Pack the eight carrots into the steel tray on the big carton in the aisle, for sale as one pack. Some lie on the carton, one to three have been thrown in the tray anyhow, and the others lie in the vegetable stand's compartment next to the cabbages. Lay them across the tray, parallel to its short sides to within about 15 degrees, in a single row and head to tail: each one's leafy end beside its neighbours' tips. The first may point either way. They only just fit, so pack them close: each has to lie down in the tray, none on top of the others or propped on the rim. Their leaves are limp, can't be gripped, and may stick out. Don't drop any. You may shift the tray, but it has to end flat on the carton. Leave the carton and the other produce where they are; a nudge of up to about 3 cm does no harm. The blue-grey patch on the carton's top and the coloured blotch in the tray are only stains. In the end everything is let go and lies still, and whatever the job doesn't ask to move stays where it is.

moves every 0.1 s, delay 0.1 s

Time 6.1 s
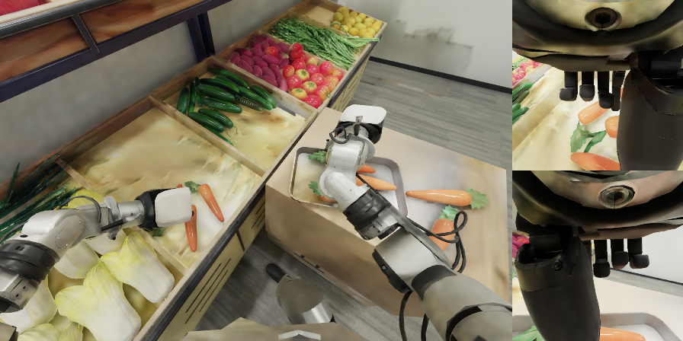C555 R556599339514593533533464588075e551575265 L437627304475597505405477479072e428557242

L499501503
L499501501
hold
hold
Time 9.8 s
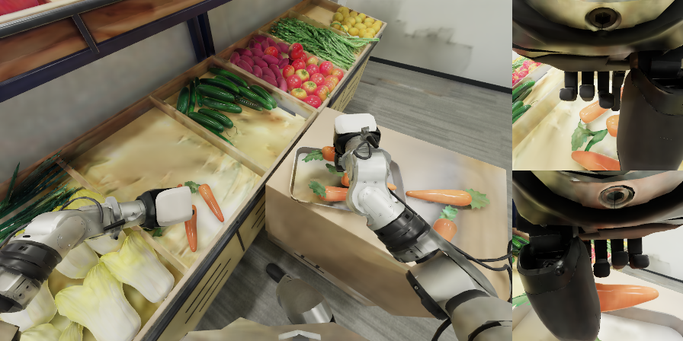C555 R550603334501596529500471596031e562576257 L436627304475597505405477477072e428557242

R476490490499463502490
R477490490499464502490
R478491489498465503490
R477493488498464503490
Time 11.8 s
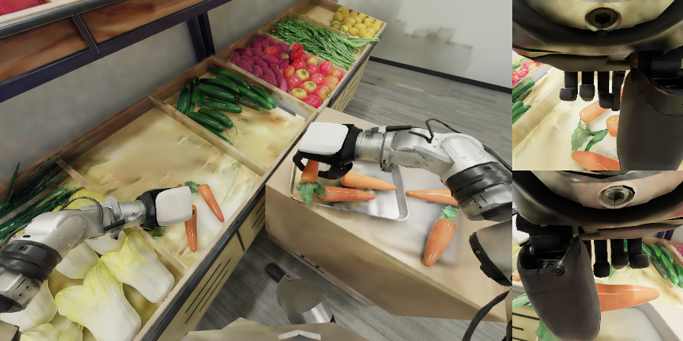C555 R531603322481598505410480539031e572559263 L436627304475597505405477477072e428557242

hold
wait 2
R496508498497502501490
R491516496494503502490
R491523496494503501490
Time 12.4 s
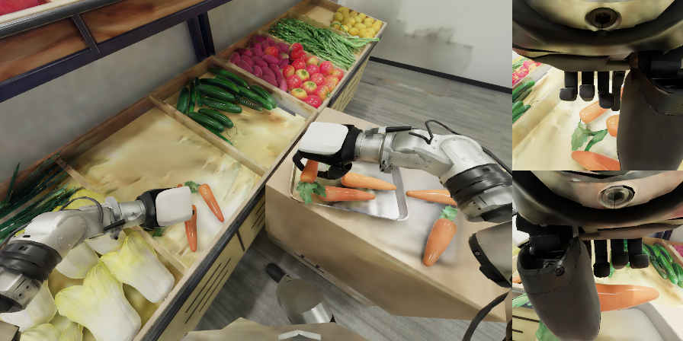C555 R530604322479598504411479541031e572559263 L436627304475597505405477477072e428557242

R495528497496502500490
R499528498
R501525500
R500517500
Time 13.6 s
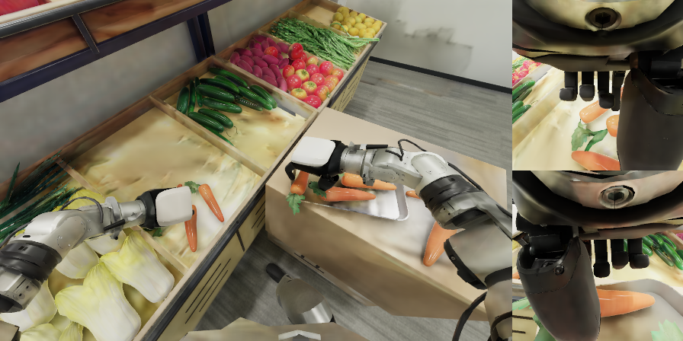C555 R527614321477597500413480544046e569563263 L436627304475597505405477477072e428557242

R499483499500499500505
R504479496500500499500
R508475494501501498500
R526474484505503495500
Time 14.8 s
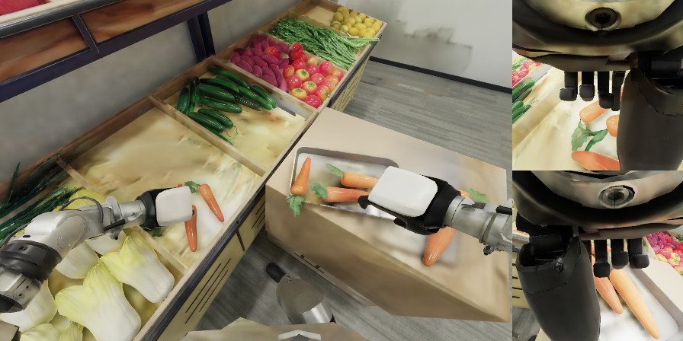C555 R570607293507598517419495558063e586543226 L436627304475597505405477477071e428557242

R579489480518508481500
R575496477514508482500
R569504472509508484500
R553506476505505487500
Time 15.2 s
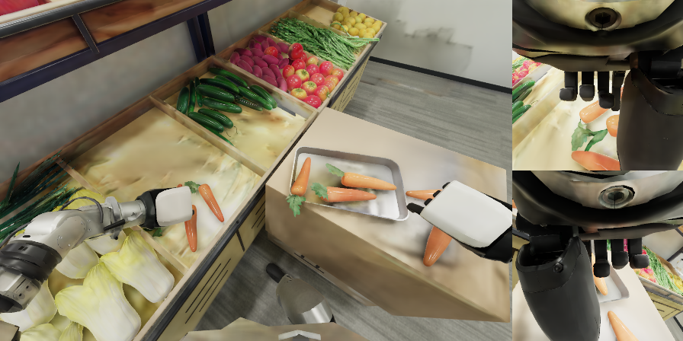C555 R593604287524590537424494565064e583546212 L436627304475597505405477477071e428557242

R541507478503505490500
R524507484500503494500
R513507488498502497500
R508506491497501498500
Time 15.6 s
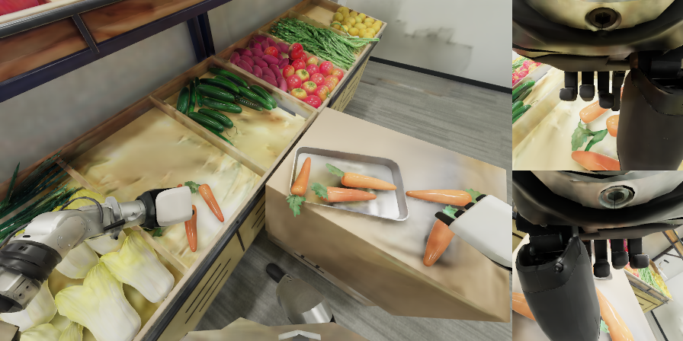C555 R603604283533585542426496567064e581548209 L436627304475597505405477477071e428557242

R506505492497501498500
R506505492497502498500
R506505493497502498500
R505504494498501499500
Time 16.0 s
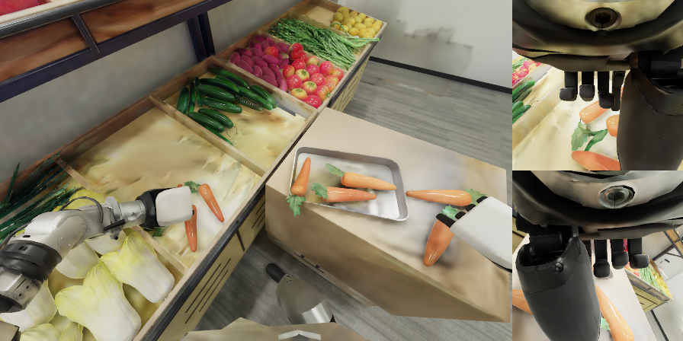C555 R604605282534585541426497568064e581548209 L436627304475597505405477477071e428557242

R504503496
R502502496
R500502498
hold
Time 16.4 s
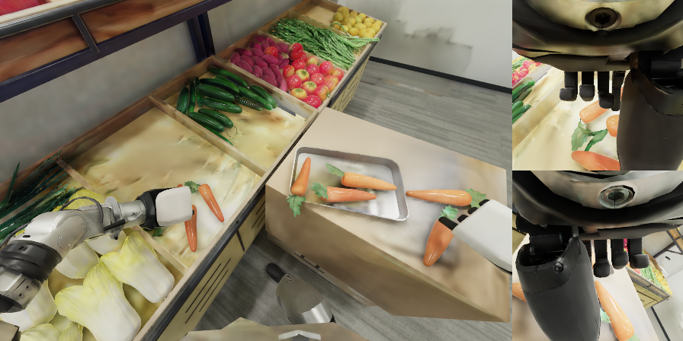C555 R605606281535585539427499568064e581548209 L436627304475597505405477477071e428557242

hold
hold
R497506505
R494513509500500499500
R494519508
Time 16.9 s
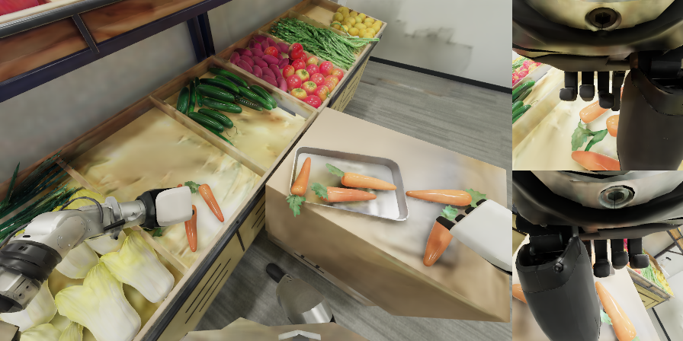C555 R604606282535585540427498568064e581549209 L436627304475597505405477477071e428557242

R496523504
R498523502
R501523498
R502519498
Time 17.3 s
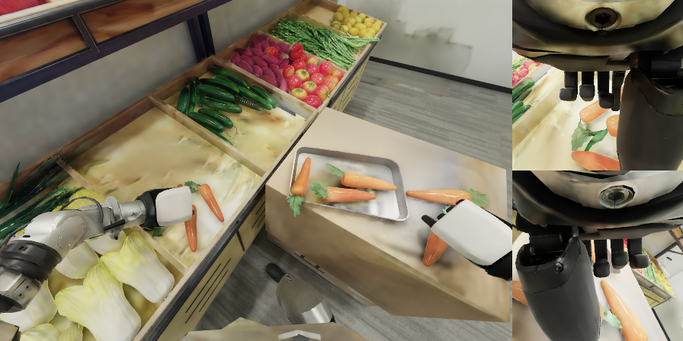C555 R603613285535585540427498568064e581554211 L436627304475597505405477477071e428557242

R501516498
R500512498
R500509498
R499506499499500500469
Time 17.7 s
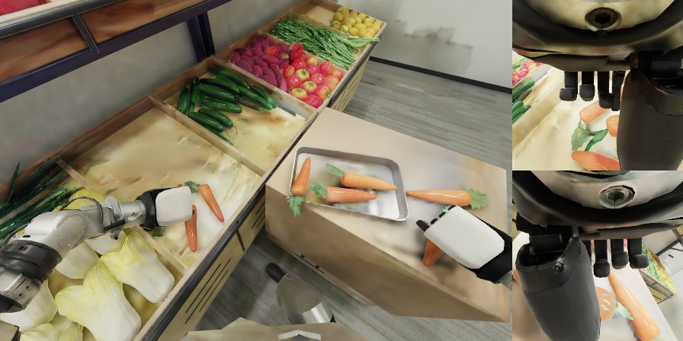C555 R603618284536585539427499569064e581557213 L436627304475597505405477477071e428557242

R500505500500500500469
R499504500500500500487
R500503500
R499501500500500500463
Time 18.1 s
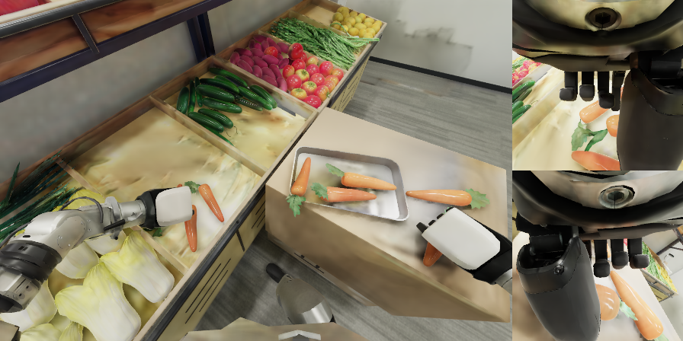C555 R603620284536585539427499569037e580558213 L436627304475597505405477477071e428557242

R500501501500500500463
R500500501500500500472
R500501500500500500472
R499500500500500500472
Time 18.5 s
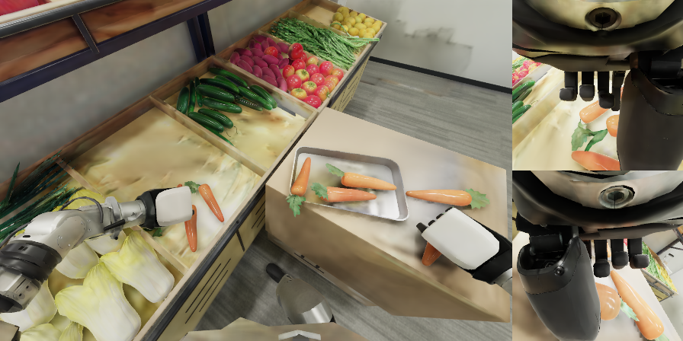C555 R603620284536585539428499569032e580558213 L436627304475597505405477477071e428557242

R499486500
R499472500
R487459511501497502490e507469496
R476450525505494504490e507470501
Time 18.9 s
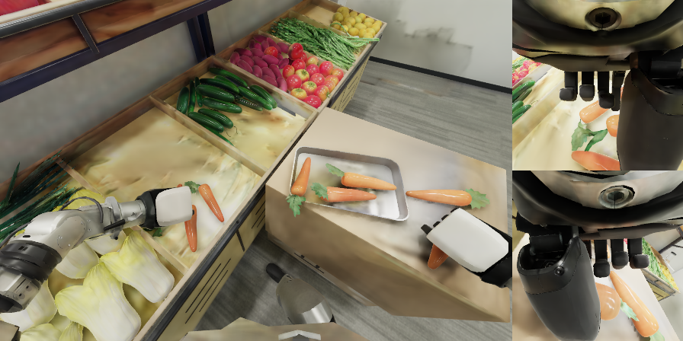C555 R603616283537586537427502569032e581555212 L436627304475597505405477477071e428557242

R458459542508489506490
R446476547507487508490
R440487551507485508490
R439495547505484509490
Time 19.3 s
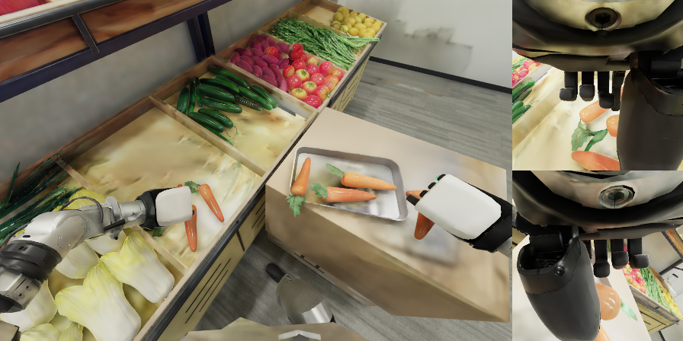C555 R589603298526583549419492557032e584550217 L436627304475597505405477477071e428557242

R440500546504484509490
R442504545503485508490
R443509543502485506490
R443512543502484506490
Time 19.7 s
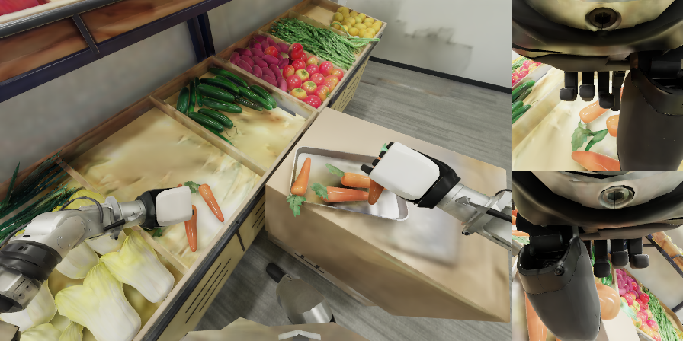C555 R567599317507580560411478539032e583558232 L436627304475597505405477477071e428557242

R448512540502485505490
R455510537503486504490
R468509526502490502490
R478506519502493501490
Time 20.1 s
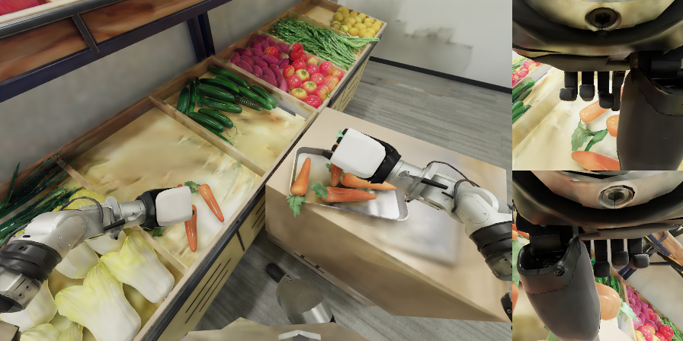C555 R549603332490577563407470522032e577566248 L436627304475597505405477477071e428557242

R487502509501496501490
R493497506502497501490
R496493504
R495491505503498501490
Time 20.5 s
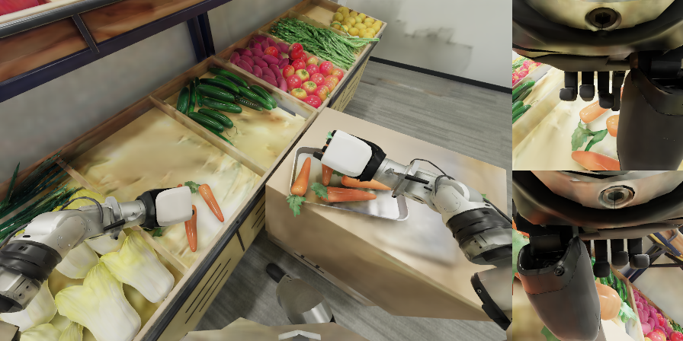C555 R546607334488578561407470519032e574567253 L436627304475597505405477477071e428557242

R494490505503499501490
R494490505
R495492504
R496494503
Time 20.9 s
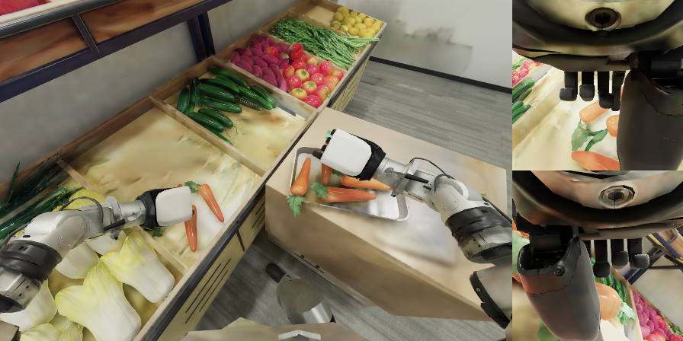C555 R546606335487577562406470518032e574567254 L436627304475597505405477477071e428557242

R498496502
R499498500
hold
hold
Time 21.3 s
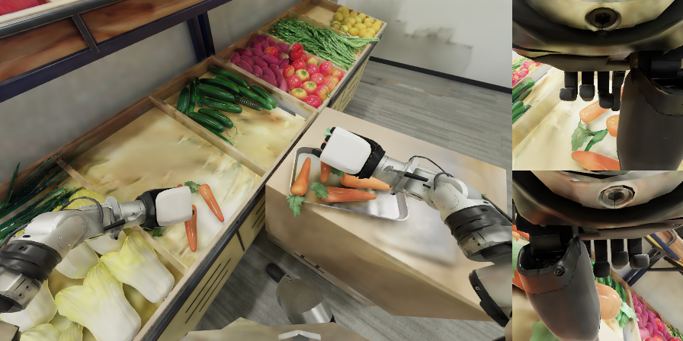C555 R545604336486576563407469517032e574567254 L436627304475597505405477477071e428557242

hold
hold
R498507501501499496490
R496515503502498492490
R496522503502498489490
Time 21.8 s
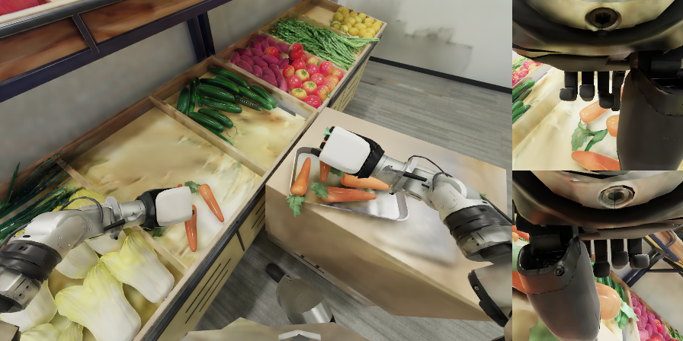C555 R544605336487576564406470517032e573568254 L436627304475597505405477477071e428557242

R497525502501498489490
R498521502501499493490e496499507
R500518501501499496490e497497508
R501514499
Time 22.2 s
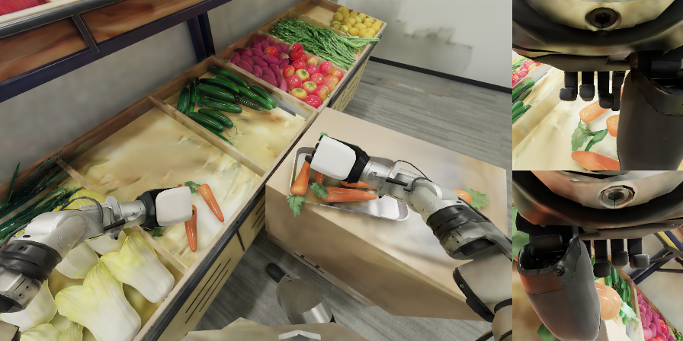C555 R543612337493575565403479514032e571569256 L436627304475597505405477477071e428557242

R501512498
R498507500
R495505501
R492503501
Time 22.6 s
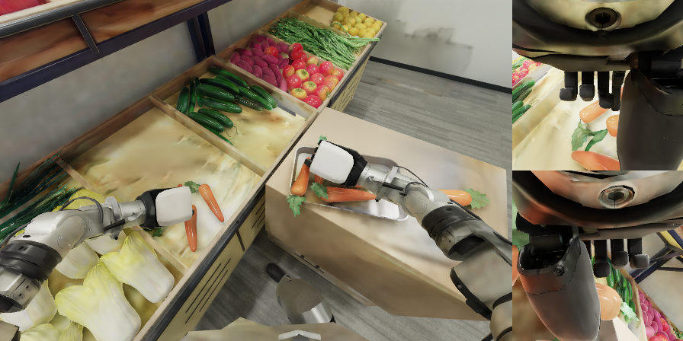C555 R543615337493575565403479515031e570569257 L436627304475597505405477477071e428557242

R491503501
R491502502e500495505
R491502501e500495505
R494504499
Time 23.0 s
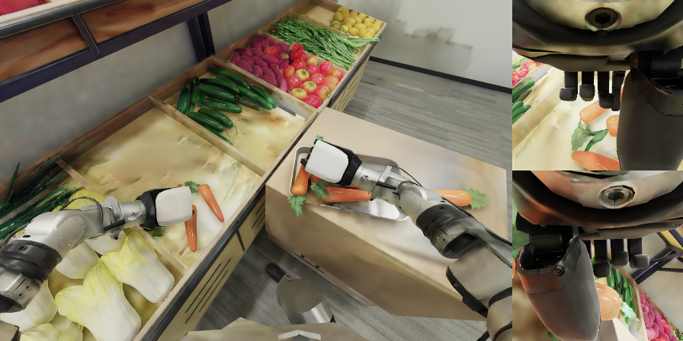C555 R540615338493575566403479514031e569569258 L436627304475597505405477477071e428557242

R497504498
R500501499499500499514
R501500499499499499514
R503498498499499499523
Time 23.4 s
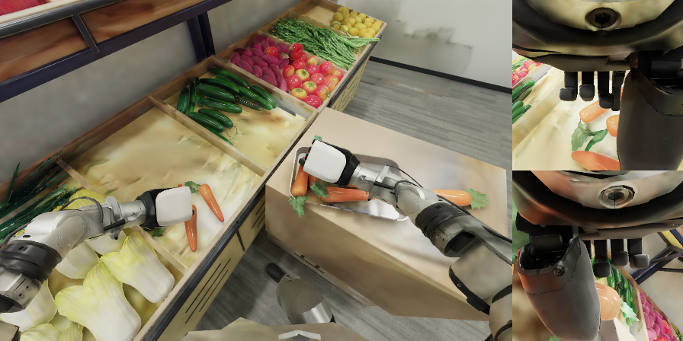C555 R539615338493575565403479515033e570568259 L436627304475597505405477477071e428557242

R506496497500499499516
R504489498500499499509
R502485498
R500482497498501499500
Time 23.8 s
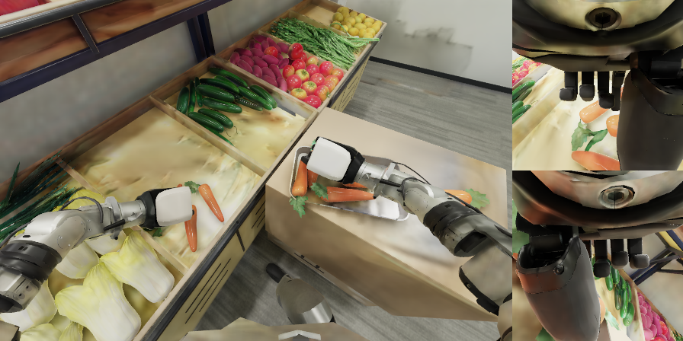C555 R541612338494575566403480514046e572566258 L436627304475597505405477477071e428557242

R500477497497504500500
R503480494493513498500
R505485492489521496500
R506490487487527495510
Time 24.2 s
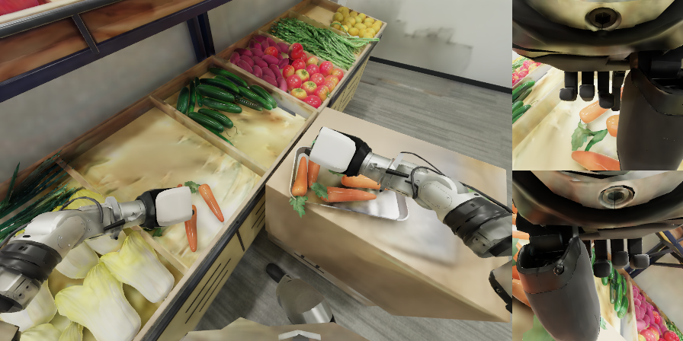C555 R543605337503578562405483525047e576562255 L436627304475597505405477477071e428557242

R508490486487530495510
R513495481486532494514
R518496479486534493512
R515496475486533493515
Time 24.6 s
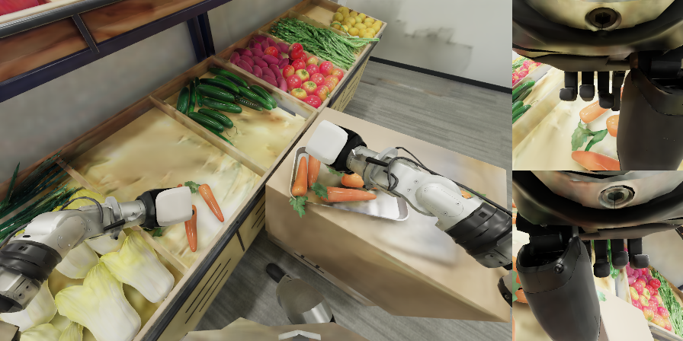C555 R546603331528587541420498560058e576563254 L436627304475597505405477477071e428557242

R516496473486534492512
R513494470487533492508
R516495466487534490505
R514495468489531490500
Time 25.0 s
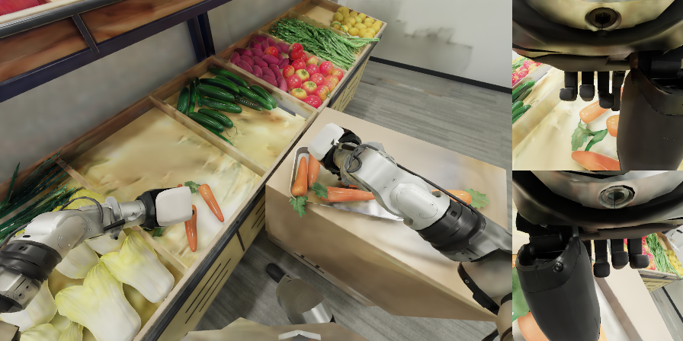C555 R549602320545589509450517585069e571566259 L436627304475597505405477477071e428557242

R512496469490529491500
R510497477494522492500
R509497484496516493500
R507498493499508495500
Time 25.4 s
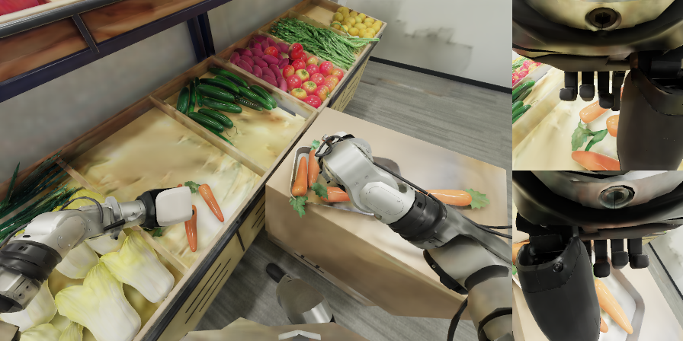C555 R551600310550585483478531593069e564567264 L436627304475597505405477477071e428557242

R505505493498505497500
R501508494
R503501501
R503498503503500497500
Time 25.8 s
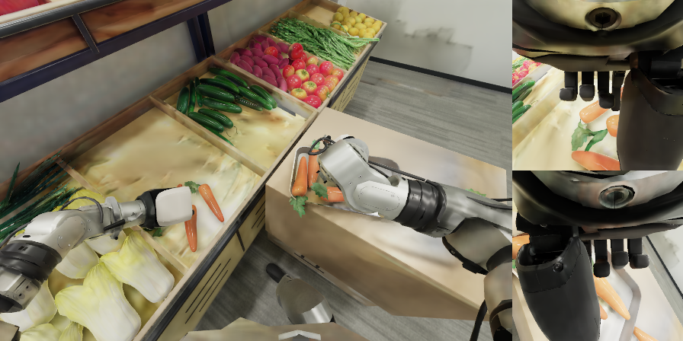C555 R552601308550584477484535593069e566559268 L436627304475597505405477477071e428557242

R503497504503500498500
R503496505503500498500
R502498504
R501498503
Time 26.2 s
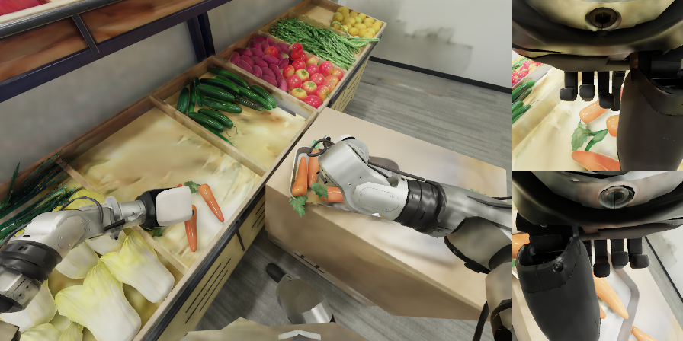C555 R552601308551583478485534593069e566559268 L436627304475597505405477477071e428557242

hold
hold
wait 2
R497507506
R494513511
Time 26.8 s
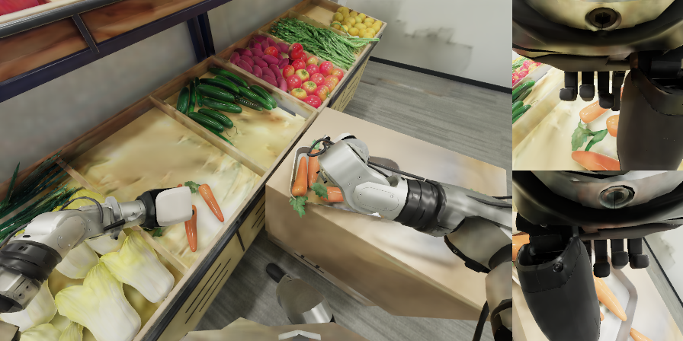C555 R552601309552583479485533593069e565559269 L436627304475597505405477477071e428557242

R494519512
R498522509
R500523504
R501523500
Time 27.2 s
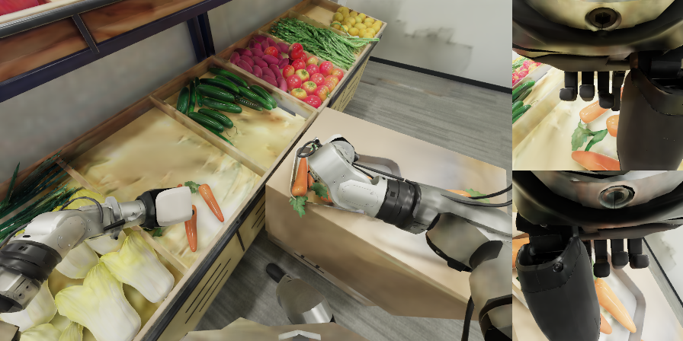C555 R550606313552583480485532593069e562562270 L436627304475597505405477477071e428557242

R501519499
R500516499e498503500
R500513498e498500501
R499512496
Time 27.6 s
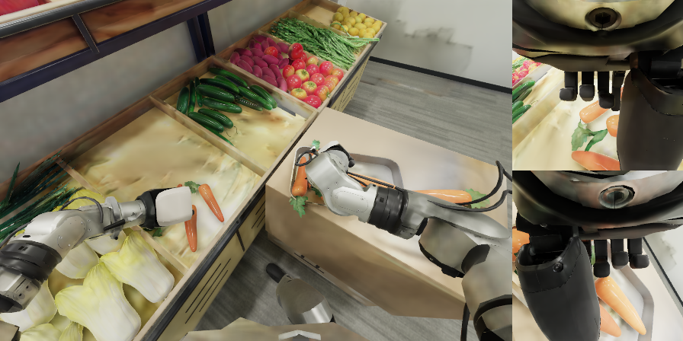C555 R551612314552583480485532594069e561564269 L436627304475597505405477477071e428557242

R499512497499500501468
R499513498500500501468
R499513497499500500485
R499510497
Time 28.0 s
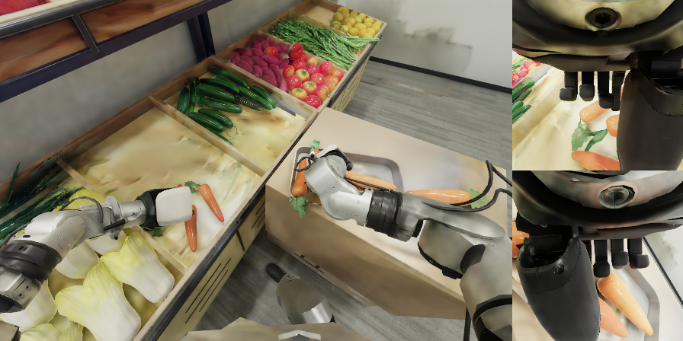C555 R551615313552583481485531594042e560565269 L436627304475597505405477477071e428557242

R500506498
R500505497
R500504497499500501460
R500504497499500501460
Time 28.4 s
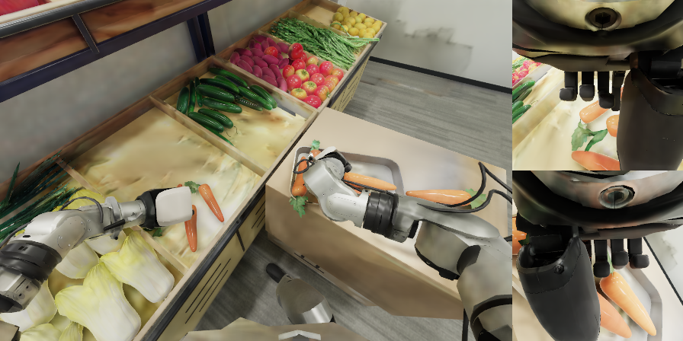C555 R551617314552583480485532594037e560565269 L436627304475597505405477477071e428557242

R499503497499500501471
R499503496499500501471
R499502497499500500471
R499489497
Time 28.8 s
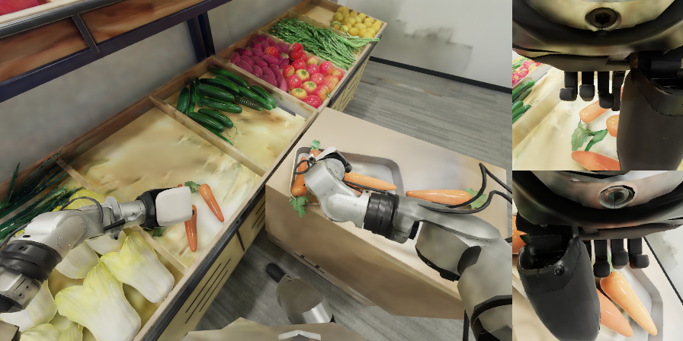C555 R551617313552583481485531594032e560565269 L436627304475597505405477477071e428557242

R499475497
R498462500501495502490
R496457503504490504490
R495470503507480506490
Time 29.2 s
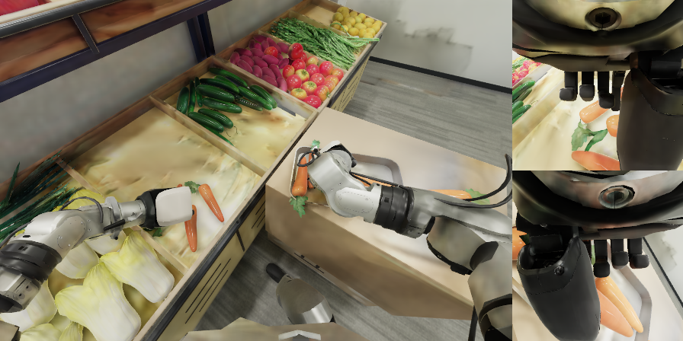C555 R552609313552583482483531593032e564561268 L436627304475597505405477477071e428557242

R491484504510472508490
R492492505513468510490
R489494506513467510490
R486495506513466511490
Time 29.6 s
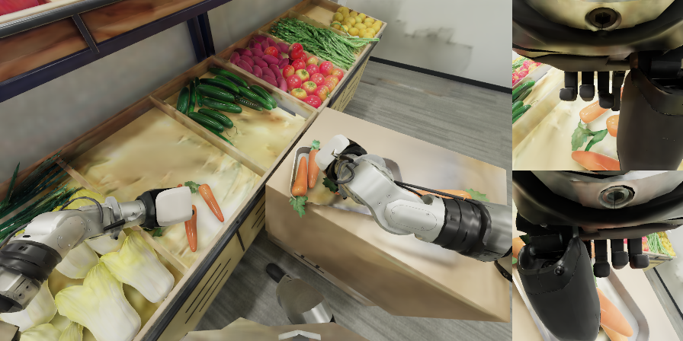C555 R552604313547588506453519586032e575556260 L436627304475597505405477477071e428557242

R483495507513465511490
R490495506512467511490
R486496507512466511490
R490498506512467511490
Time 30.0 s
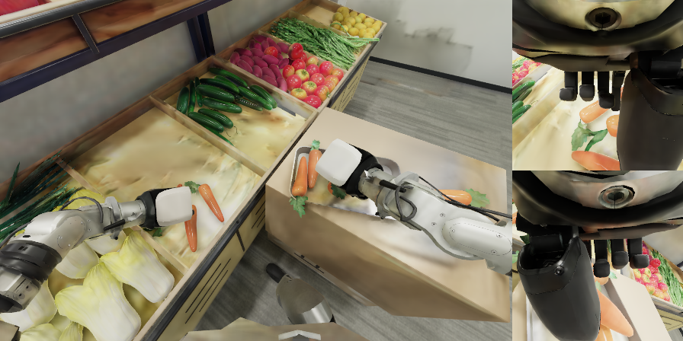C555 R550604315528589535421501561032e583548248 L436627304475597505405477477071e428557242

R495498506512469511490
R499500505511472509490
R501500504509475507490
R503501503506482505490
